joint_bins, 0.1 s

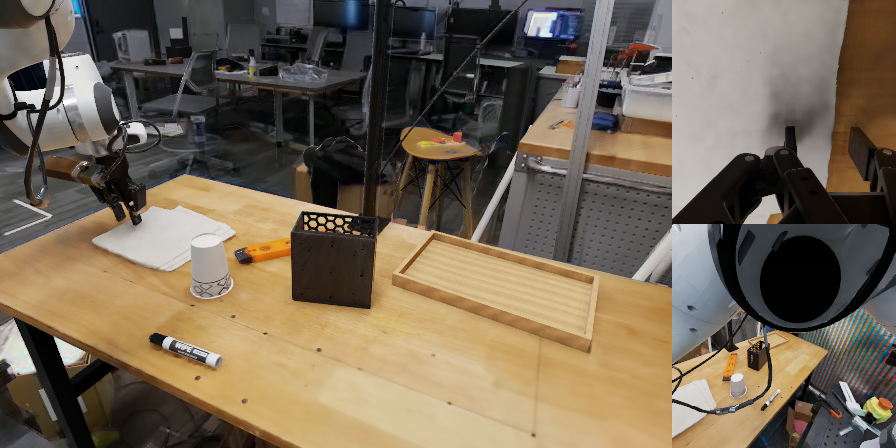R joints 25 62 14 -76 -28 142 45, 623 434 23, 16 1 -99, -11 99 -1, 43. Camera 64 -370 466, 79 41 -46, 47 -88 2

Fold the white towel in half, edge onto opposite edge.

128 128 128 128 128 128 128 126
